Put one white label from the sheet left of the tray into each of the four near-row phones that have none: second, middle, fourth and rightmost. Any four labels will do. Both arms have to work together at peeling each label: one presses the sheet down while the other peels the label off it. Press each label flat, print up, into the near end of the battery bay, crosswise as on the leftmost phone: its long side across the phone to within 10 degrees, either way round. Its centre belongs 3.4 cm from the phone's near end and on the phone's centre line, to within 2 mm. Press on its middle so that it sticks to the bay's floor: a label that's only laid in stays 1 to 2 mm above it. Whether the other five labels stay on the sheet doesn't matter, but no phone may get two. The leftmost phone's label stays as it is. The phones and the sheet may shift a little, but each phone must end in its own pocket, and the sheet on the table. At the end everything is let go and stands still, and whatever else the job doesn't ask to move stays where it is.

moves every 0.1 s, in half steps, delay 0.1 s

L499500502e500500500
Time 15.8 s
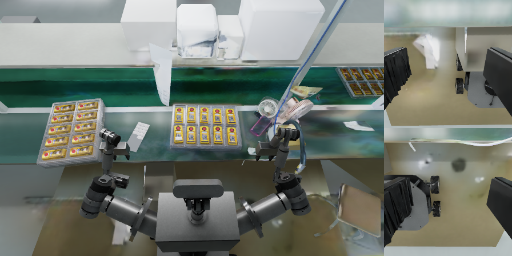C558 R615797380501600496600499502072e624778342 L394796379500600501600500501072e388778339

R503498505 L495498509e501496506
R503498505 L493496518501500498500e501494508
L490496525e501492514
L486498533501502498500e502490517
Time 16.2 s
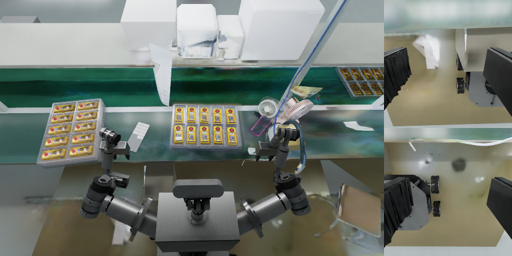C558 R615797380501600496600499502072e624778342 L394796380501600500600499499072e388778340

L483498540503504497500e502488520
L477498544503504497500e502486523
L474498548501506498500e503484525
L471498551503508497500e503482528
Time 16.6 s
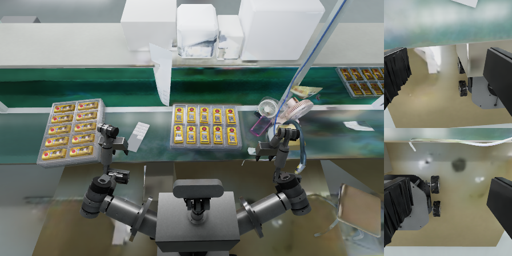C558 R615797380501600496600499502072e624778342 L390797389503600502600497494072e388776344

L468500552503508497500e503480528
L466502555503510497500e503478528
L463504555503512497500e503476531
L461508551500514497500e505474532
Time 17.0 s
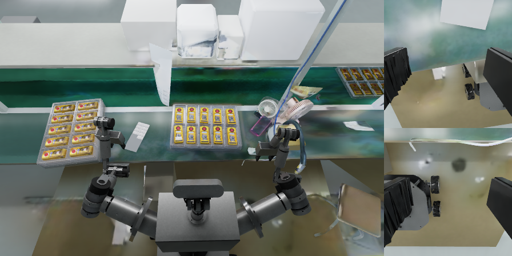C558 R615797380501600496600499502072e624778342 L383798401505600503599496484072e389772349

L462510549500518497500e505472532
L464512548500520497500e505472532
L466514545500524497500e505470532
L470518540500526497500e503470531
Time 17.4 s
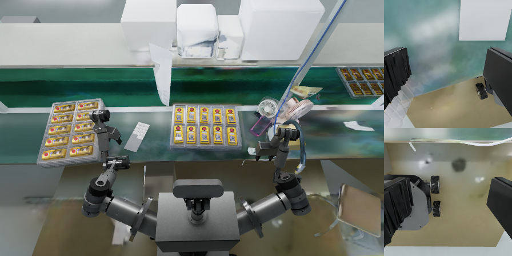C558 R615797380501600496600499502072e624778342 L374801412507600503594494467072e390766356

L474520538500528497500e504468529
L481522533498532496500e506466531
L486522533499536494500e506464531
L493524531499538494500e504464529
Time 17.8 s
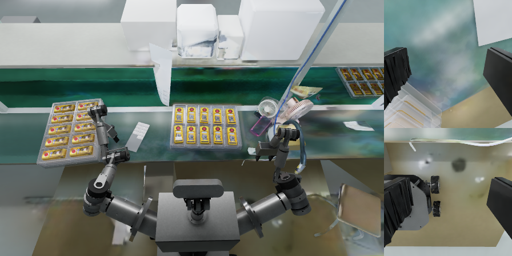C558 R615797380501600496600499503072e624778342 L369807420509600500583492444072e390760362

L503524528499542494500e504464527
L511522527499544494500e504464527
L518520525501544493500e505462525
L524518527502546491500e505464522
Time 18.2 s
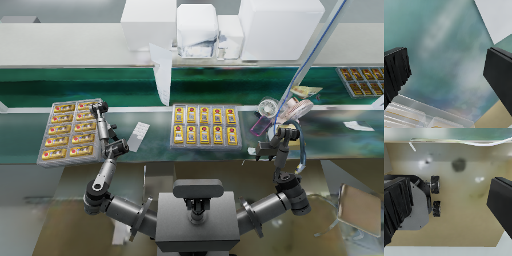C558 R615797380501600496600499503072e624778342 L369813426512599496559490420072e391753367

L533516527503548493500e504464521
L537512525503548493500e506468518
L537508525505546494500e505468517
L541504526508544494500e506472515
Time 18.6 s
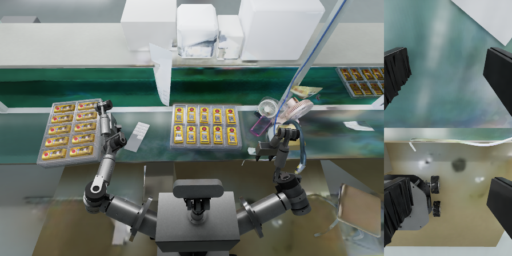C558 R615797380501600496600499503072e624778342 L375818431515599494524490403072e392746371

L542502524506542492500e504472514
L544500523505540494500e501470514
L540496520507536495500e505478509
L536494519507532495500e505484507
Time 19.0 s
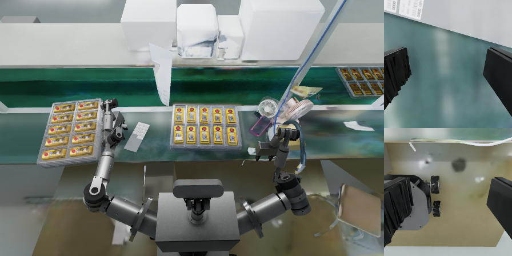C558 R615797380501600496600499503072e624778342 L384819436518598493491495401072e392740374

L533494517505528497500e503484505
L531492512505522497500e507492503
L522492510505514497500e507498501
L511494506503506500500e500496500
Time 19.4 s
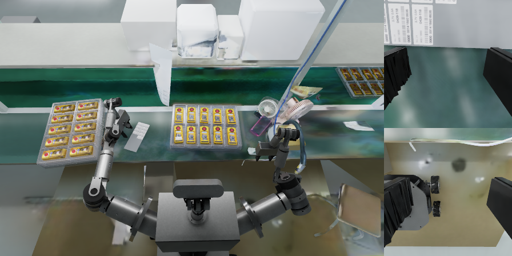C558 R615797380501600496600499503072e624778342 L389819439518598494473499404072e393737375

L506496502e499494502
L499496502
L499496502
L502494501
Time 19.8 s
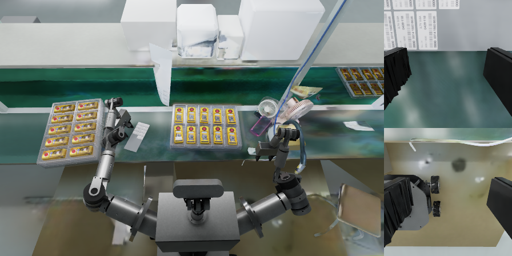C558 R615797380501600496600499503072e624778342 L391818440518598495469501405072e393737375

L502494501
hold
hold
hold
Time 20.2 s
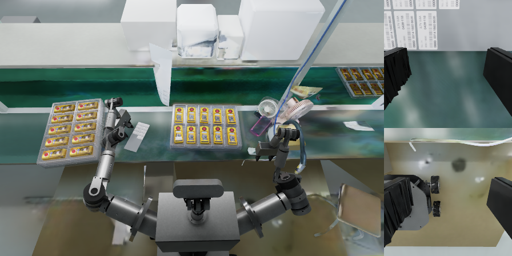C558 R615797380501600496600499503072e624778342 L391818440519598495470501405072e393737375

hold
L497500500e494494501
L489502501500498503500e493498499
L474504500501494506500e494504498
L464506499502492507500e492508494
L460506501502490510500e491512492
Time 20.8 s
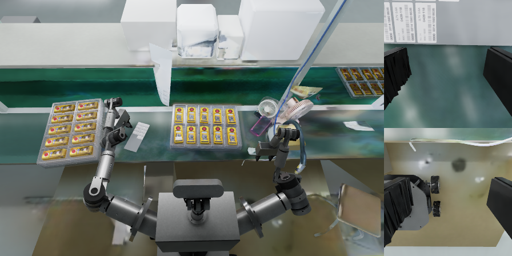C558 R615797380501600496600499503072e624778342 L387818440516599496472500404072e392737375

L452504502501490514500e491510492
L459502506503492513500e494512492
L467500509506494512500e492518488
L477498509507496513500e491522485
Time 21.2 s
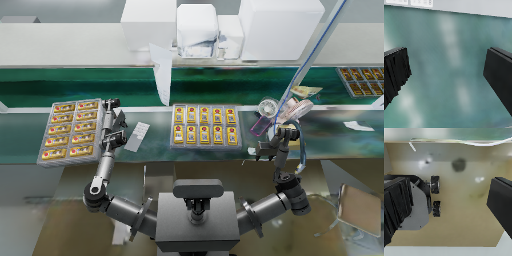C558 R615797380501600496600499503072e624778342 L380819441510600498479500402072e391739374

L481498508506500515500e493522487
L493502505504502514500e496516489
L512506504503504513500e499514489
L523512500501508511500e500512490
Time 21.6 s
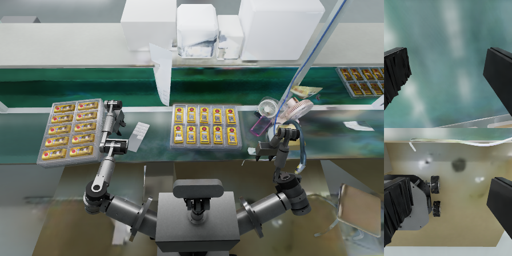C558 R615797380501600496600499503072e624778342 L377818443499600504480504402072e390744370

L527516496500510510500e502514491
L533520491498510506500e502514491
L536522488496510505500e502512491
L531522487497508503500e501512493
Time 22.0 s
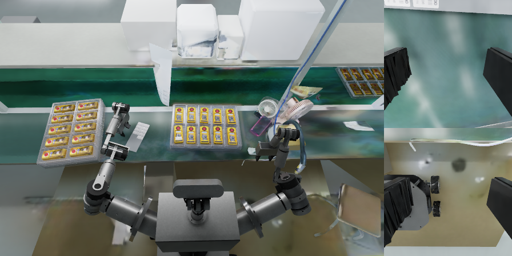C558 R615797380501600496600499503072e624778342 L383821443494600504474502404072e390747369

L524518486497506503500e501510493
L514514489e501504496
L507506495e500500500
L501502498
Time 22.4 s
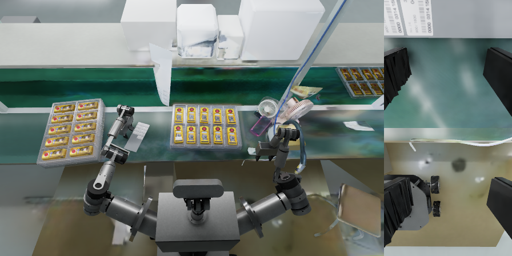C558 R615797380501600496600499503072e624778342 L388824441492600503470501405072e390749367

hold
L503502497
L503504497
hold
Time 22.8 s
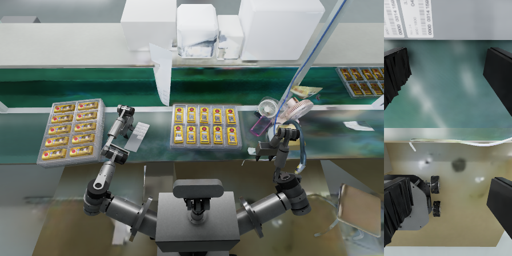C558 R615797380501600496600499503072e624778342 L388824441492600503470501405072e390749367

hold
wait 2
L500504500
L500506500
L500506500
